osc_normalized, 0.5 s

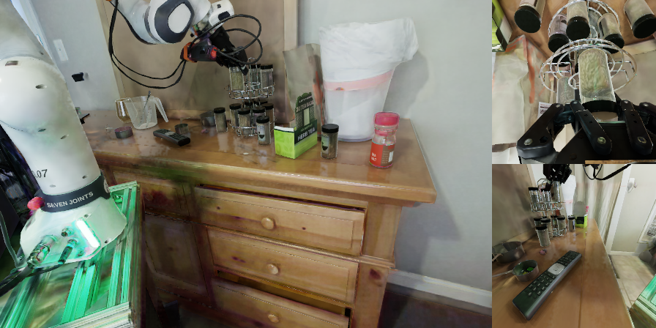R 487 283 228, 56 31 -76, -47 88 1, 43. Camera 209 -593 341, 26 86 -45, 94 -33 -9

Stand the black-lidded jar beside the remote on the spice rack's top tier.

[0.002, -0.003, -0.077, 0.000, 0.000, 0.000, 0.91]
